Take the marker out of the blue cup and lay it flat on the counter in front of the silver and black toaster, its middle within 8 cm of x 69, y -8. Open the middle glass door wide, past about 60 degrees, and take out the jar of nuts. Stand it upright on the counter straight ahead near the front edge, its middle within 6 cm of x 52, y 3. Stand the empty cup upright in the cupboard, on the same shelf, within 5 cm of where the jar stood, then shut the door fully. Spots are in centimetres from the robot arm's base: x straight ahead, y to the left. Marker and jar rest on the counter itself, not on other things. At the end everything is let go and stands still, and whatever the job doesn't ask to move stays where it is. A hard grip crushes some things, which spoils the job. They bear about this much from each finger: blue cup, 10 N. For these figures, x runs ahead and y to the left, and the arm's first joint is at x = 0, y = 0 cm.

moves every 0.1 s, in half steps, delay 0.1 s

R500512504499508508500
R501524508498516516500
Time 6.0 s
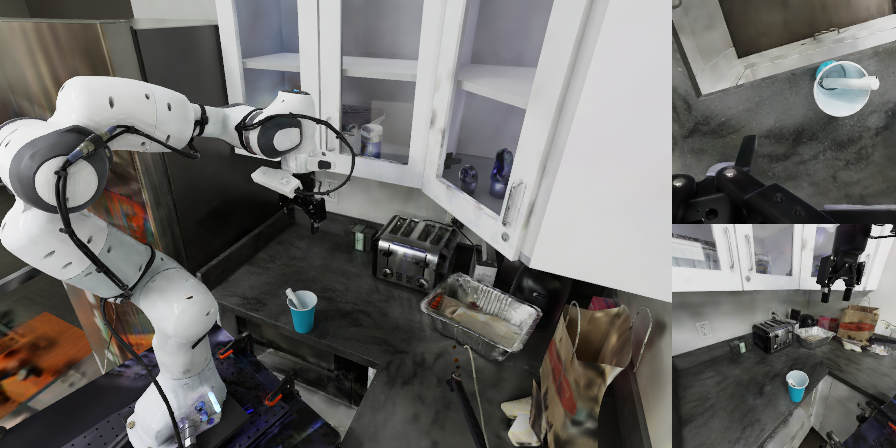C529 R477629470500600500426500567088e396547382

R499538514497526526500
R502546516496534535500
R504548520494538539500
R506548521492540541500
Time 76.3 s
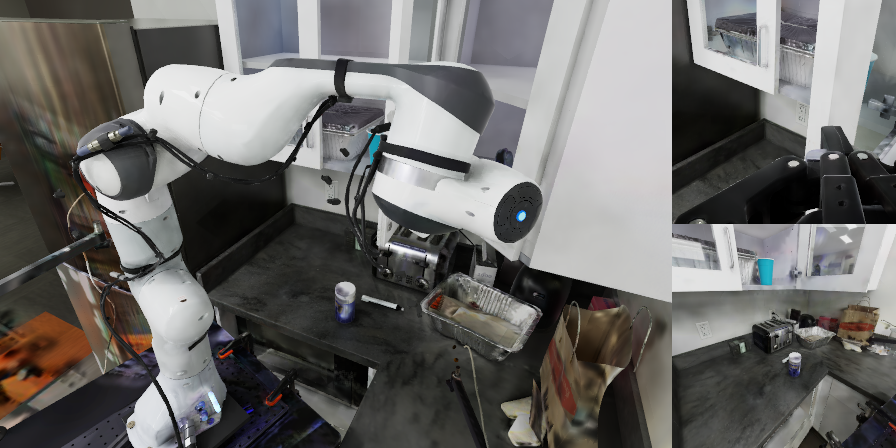C529 R528562428477517596597497524000e432545393

R551522587480492502500
R509514584484496502500
R476508579486502503500
R453504569486506503500
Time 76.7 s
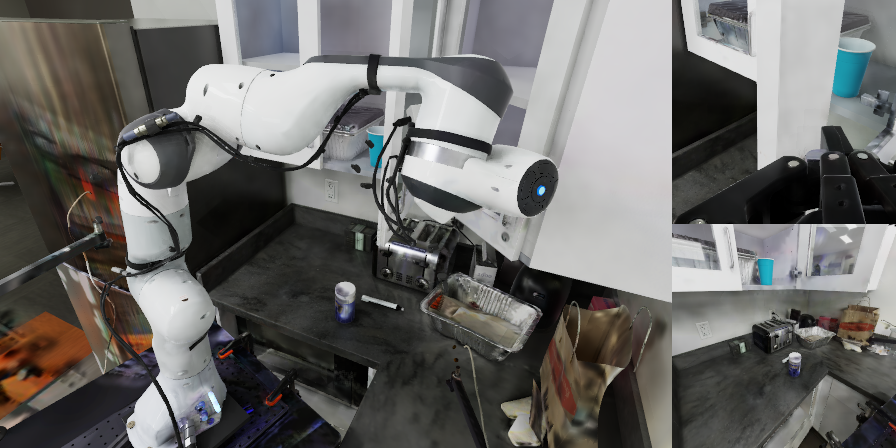C529 R535565440474522594596497527000e438546399

R424496560492508505500
R405492552497510506500
R399494549499510506500
R391496556499510506500
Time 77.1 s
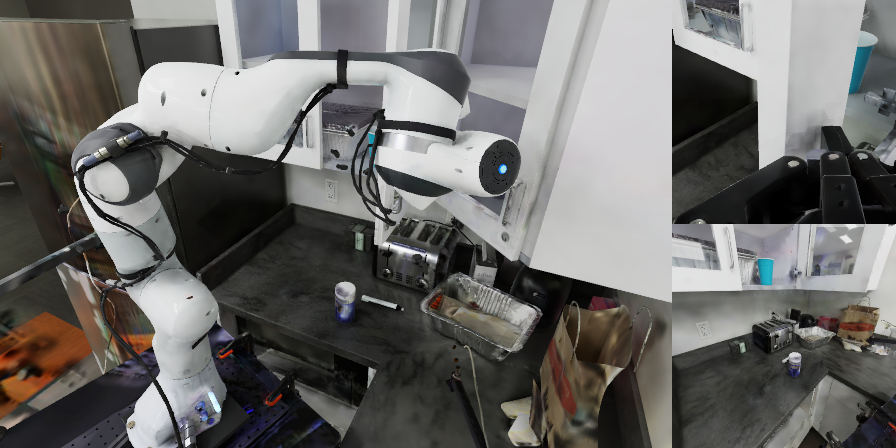C529 R528565448478525594597498523000e425544389

R394500561496512504500
R402504560494514505500
R408508562492514505500
R414510563492516505500
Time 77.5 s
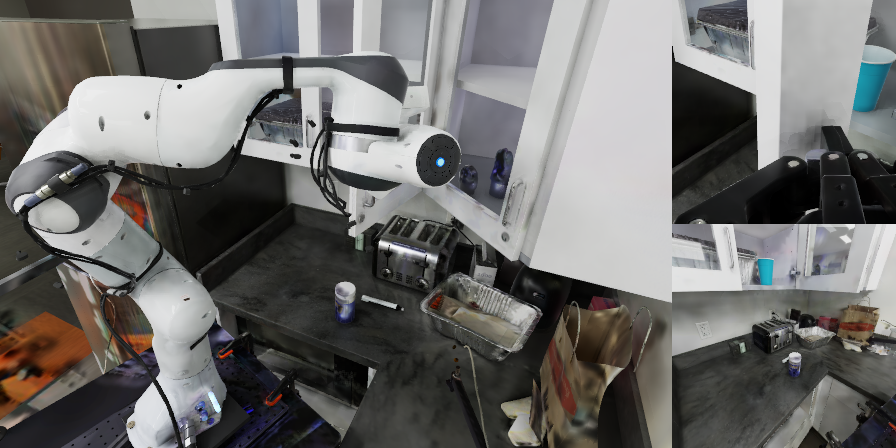C529 R515563457483522596598498518000e408547377

R422514562492518503500
R428514566492518503500
R433510569494518505500
R439508571496518504500
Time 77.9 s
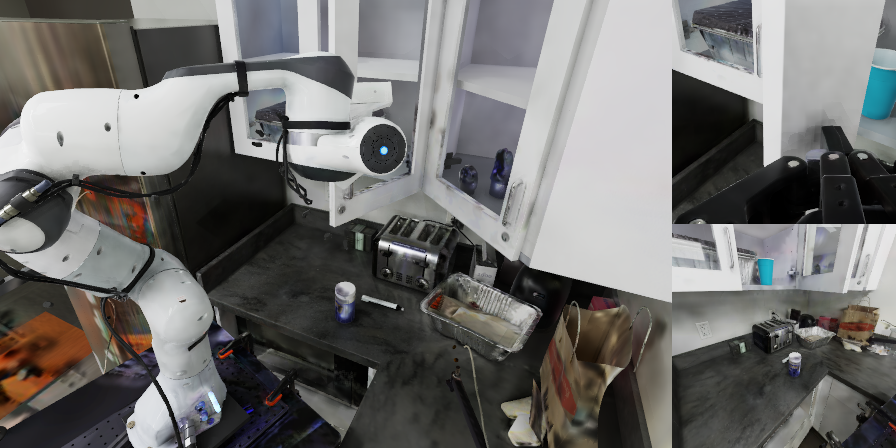C529 R503564467489524597599498512000e394551372

R446506576496520504500
R452506577496520504500
R456506577494520505500
R460504579494520505500
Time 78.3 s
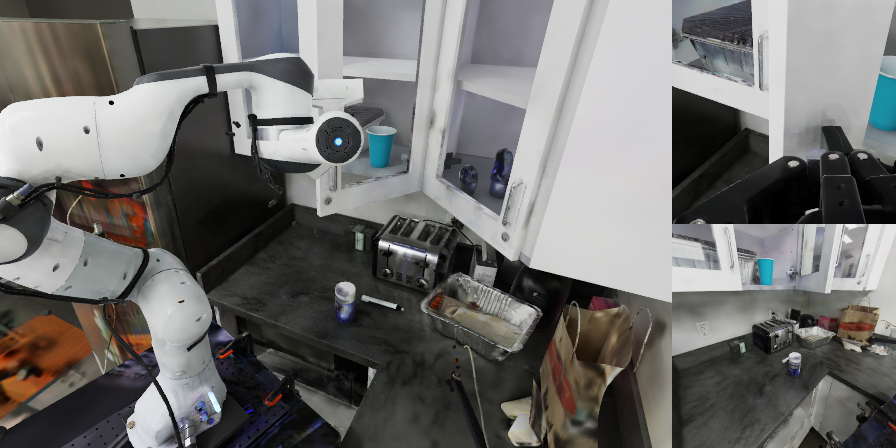C529 R494564479496523597600498505000e385555371

R466504582496520504500
R470502584496518504500
R475502587496518504500
R479500591496518504500
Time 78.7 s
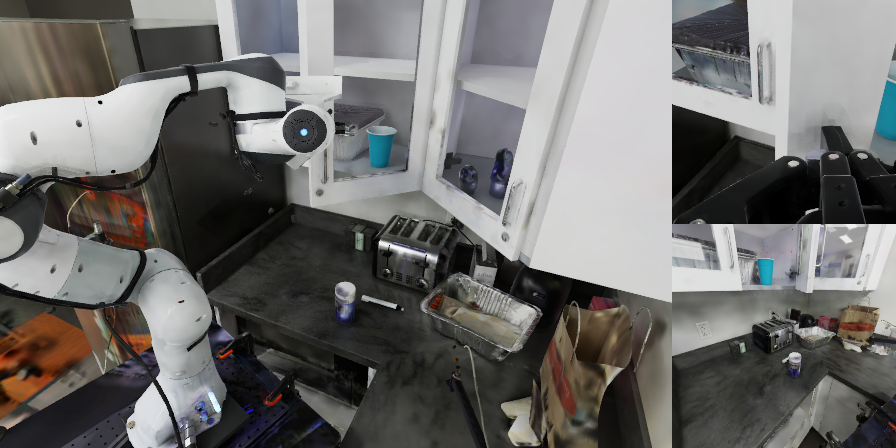C529 R488565491504524597600499497000e381556372

R482496594498516502500
R486496598498516502500
R491496604498516504500
R495496607498516504500
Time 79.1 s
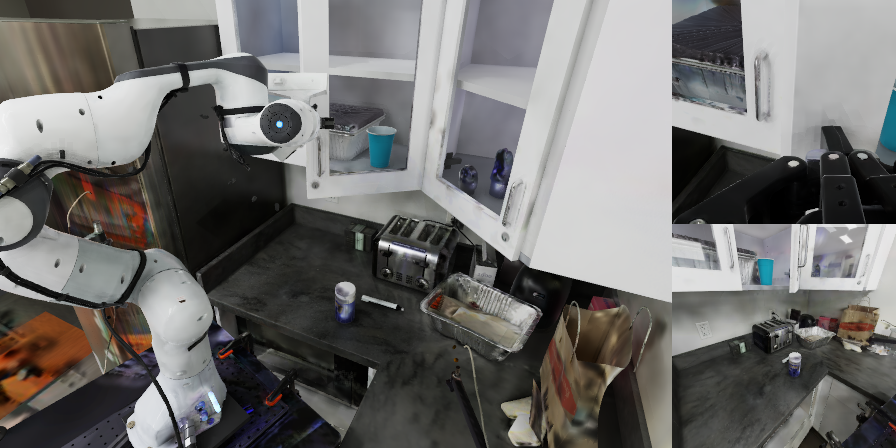C529 R484565503512524596599498488000e380556374

R504492612498514504500
R508488618498514504500
R514486619499514506500
R519484625499514506500
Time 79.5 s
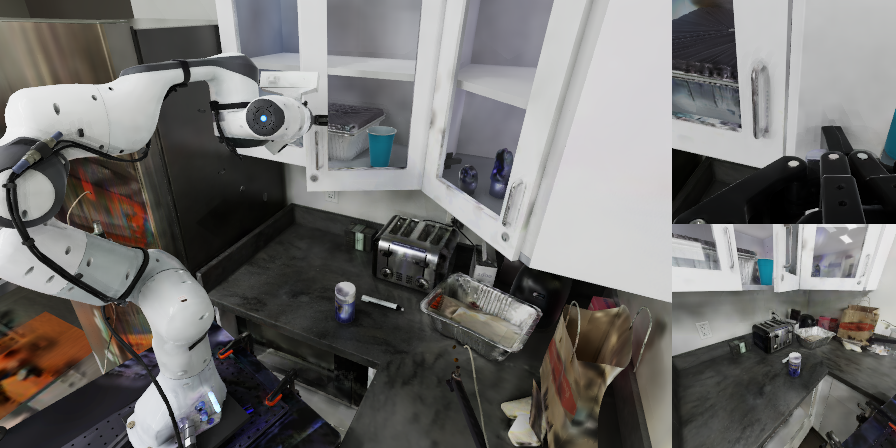C529 R482567516519525595598498481000e382553379

R523484628501514506500
R527484628501514506500
R534484629503514506500
R537484627502514504500
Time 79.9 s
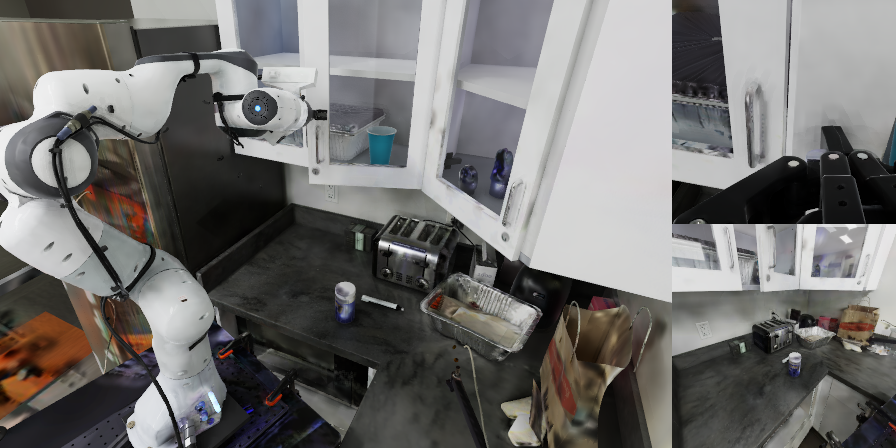C529 R483567529526526593596498473000e389548388

R539484621502512504500
R535484601502510504500
R535484589504508504500
R534482577504506504500
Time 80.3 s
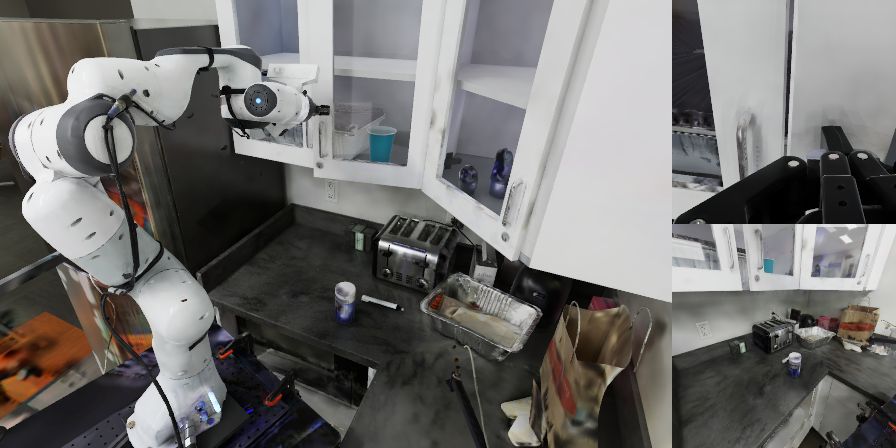C529 R486567542531527591595498468000e397544398

R531480569504506504500
R529480561504506504500
R526482556504504502500
R522482552
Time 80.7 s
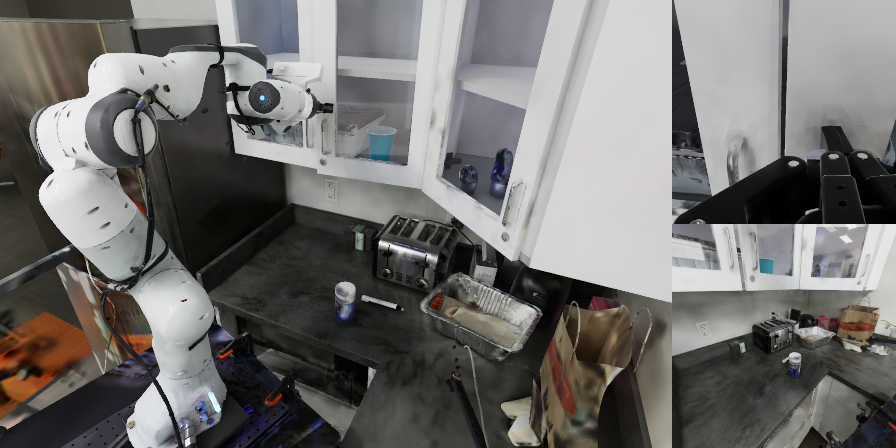C529 R489567548534526590594499465000e402543403

R521484548504504502500
R521484546
R519484546
R516484543
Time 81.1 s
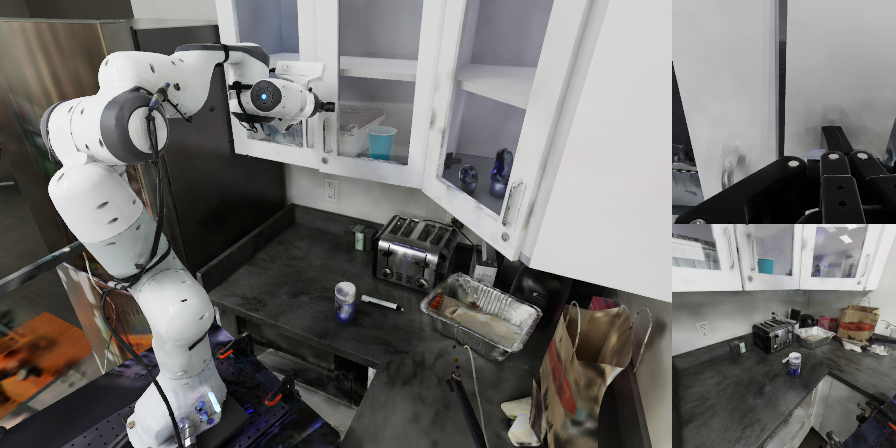C529 R490567551535526590593499464000e405543406

R514484537
R513484531
R511484527
R511486527
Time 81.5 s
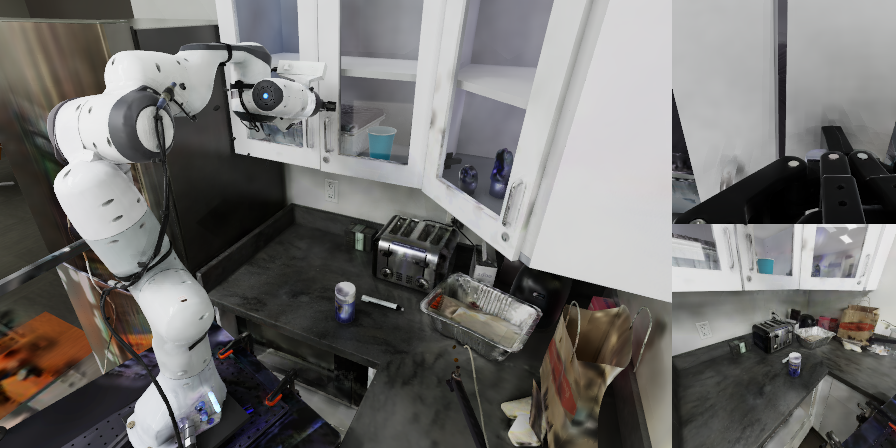C529 R491566553535526590593500463000e407543408

R510488523
R508494517
R505496510
R505498508
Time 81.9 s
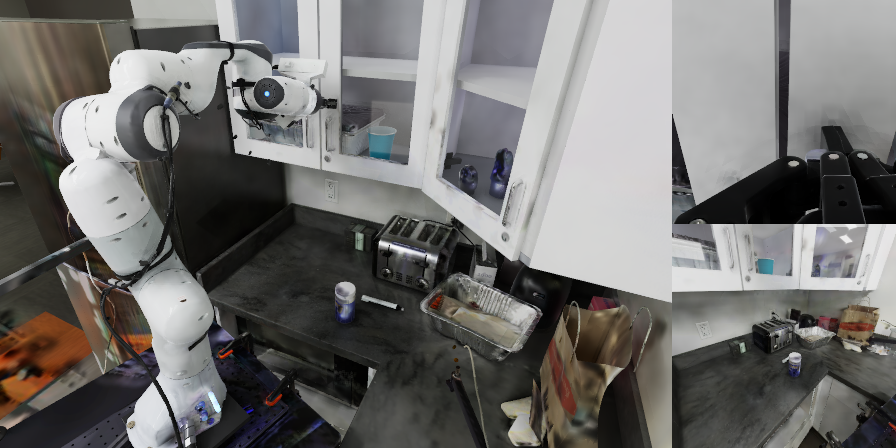C529 R492565555536525590593500463000e408543409

R505498508
R505498508
R505498508
R505498508
R505498508
R505498508
R505498508
R505498508
R505498508
R495484490
R487472471
R477458452
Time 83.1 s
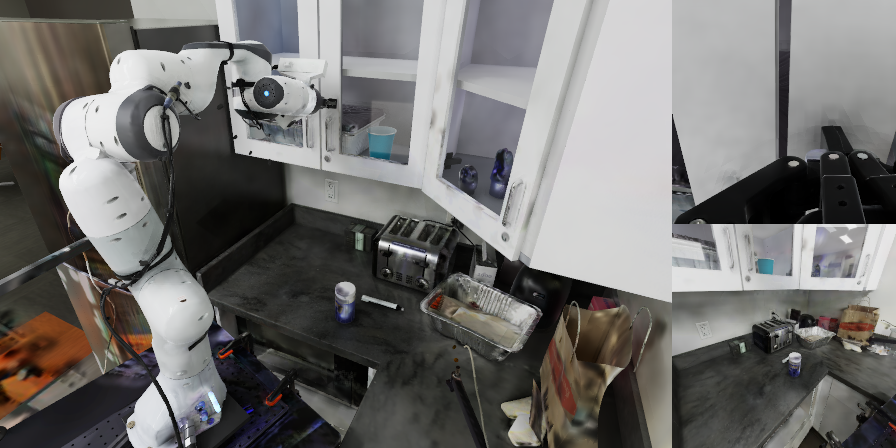C529 R492565555536525590593499463000e408543409

R465450435
R454454420500498504540
R446464409498498504540
R446474407496498504540
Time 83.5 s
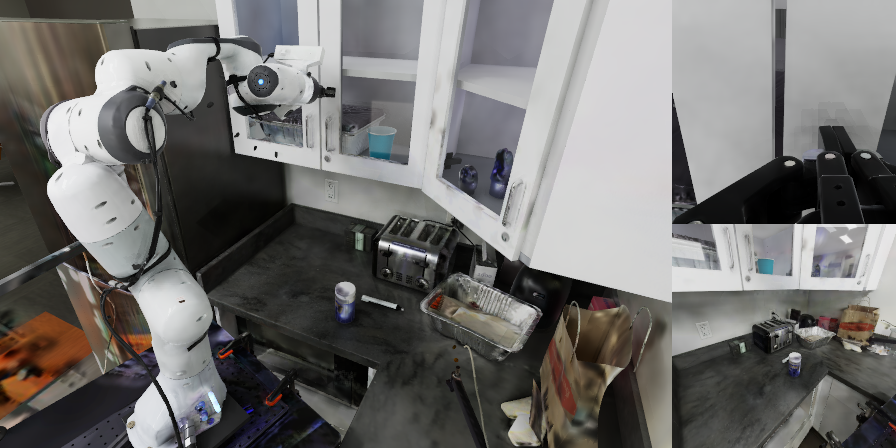C529 R490555551537523590592499462008e403543405

R448482409494498505540
R460500426495498507540
R472512443495498507540
R482522458495498507540
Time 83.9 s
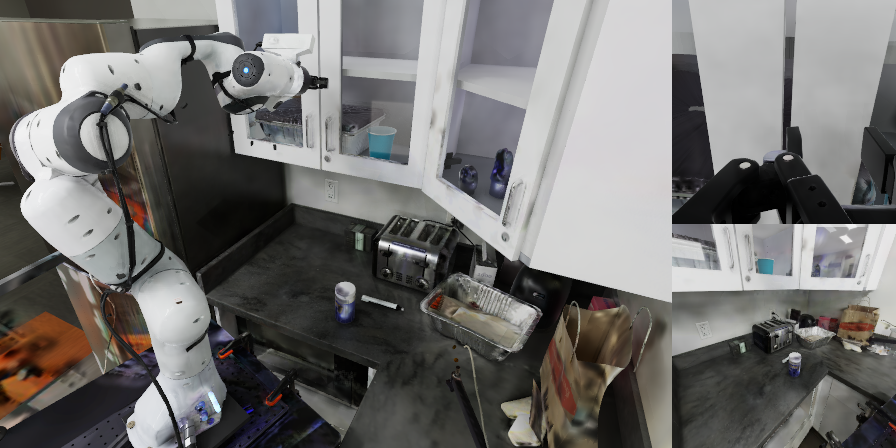C529 R485549543538522590592498462045e394545399

R487526467495498507537
R489524473497496506528
R487522475497496506519
R488514477498498504509
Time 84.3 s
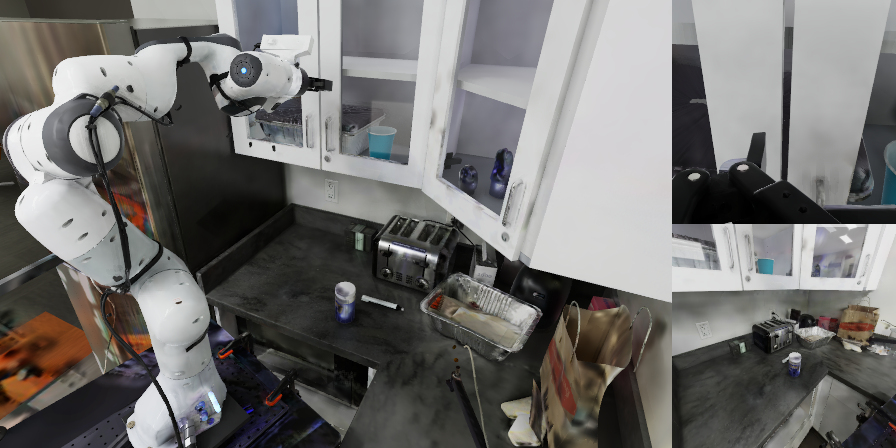C529 R485550541537524590592499462083e392546397

R486508483
R487502491
R492500497
hold
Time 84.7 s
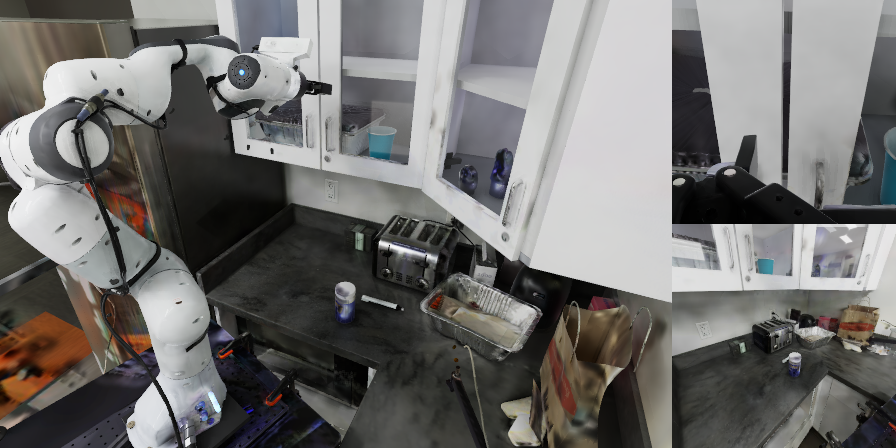C529 R483552538537525590593500462088e389547395

R501500506
R503500506
R503500506
R505500506
R505500506
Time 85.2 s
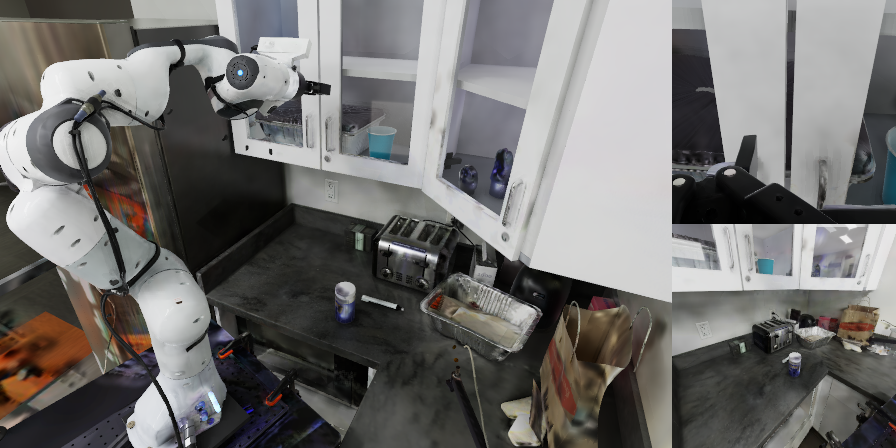C529 R483552538536525590593500463088e389547395

R505498506
R505496506
R502494504
R502494504
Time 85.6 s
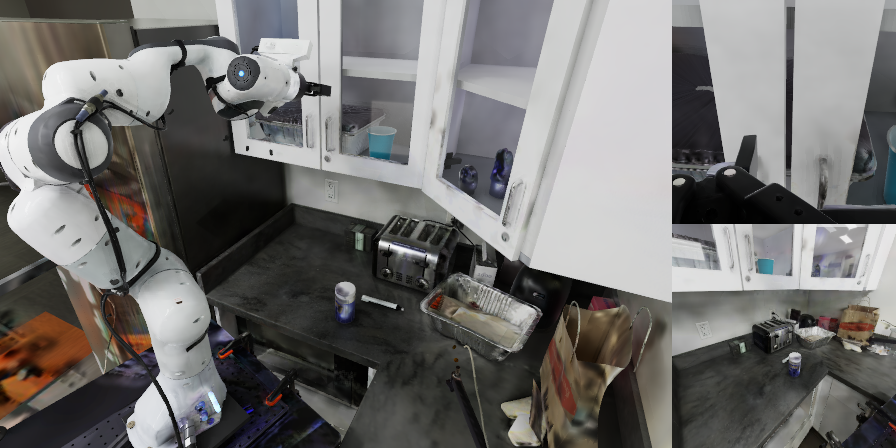C529 R483552538536526590593501463088e389547395

R502494504
R502496504
R502496502
hold
hold
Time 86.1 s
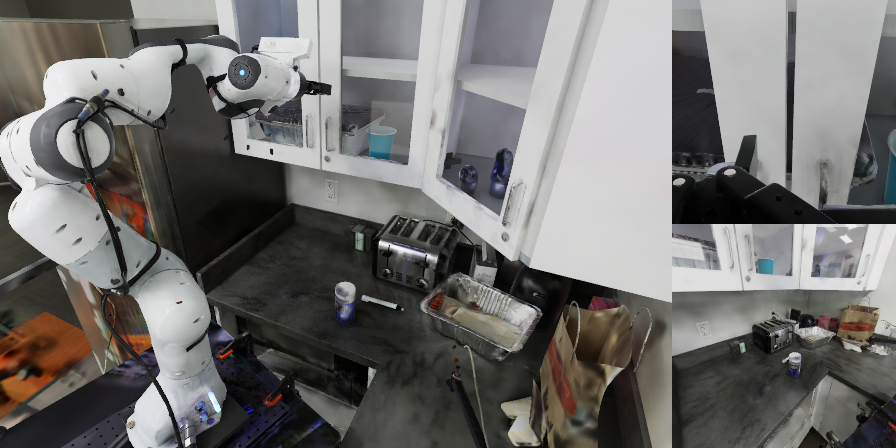C529 R483552538536525590593500463088e390547395

hold
hold
hold
hold
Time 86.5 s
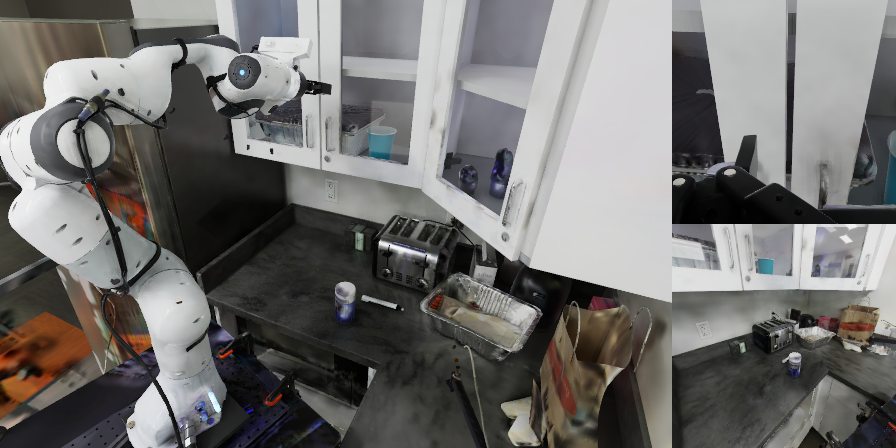C529 R483551538536525590593500463088e390546395

hold
hold
hold
hold
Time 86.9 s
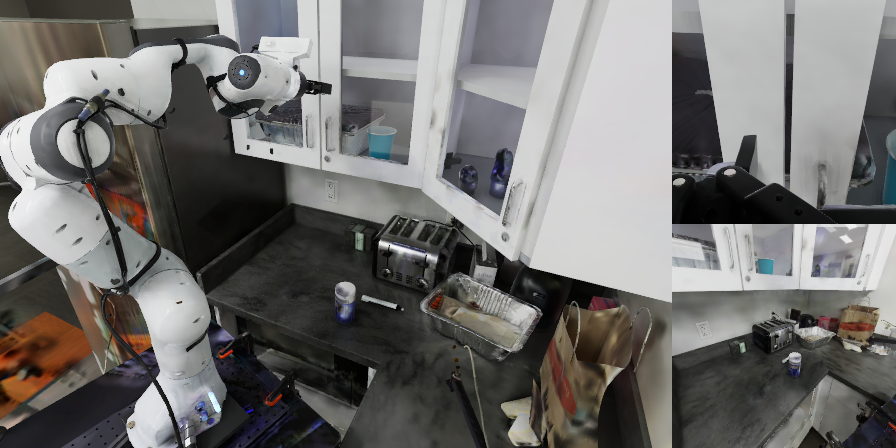C529 R483551538536525590593500463088e390546395

hold
hold
hold
hold
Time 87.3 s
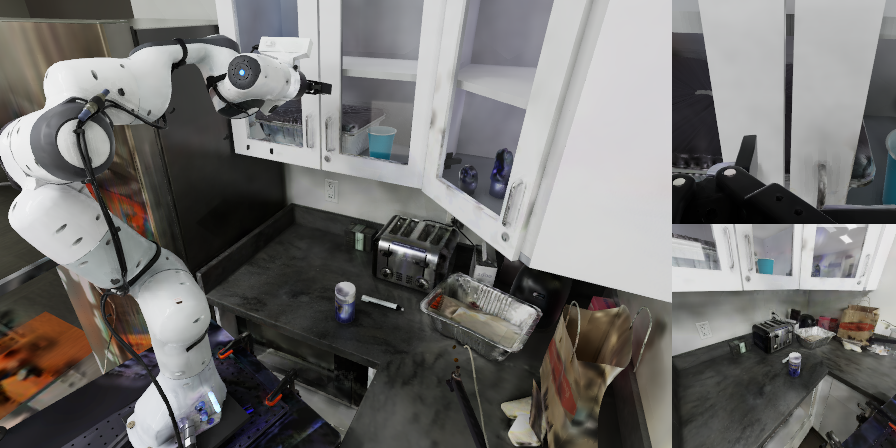C529 R483551538536525590593500463088e390546395

done
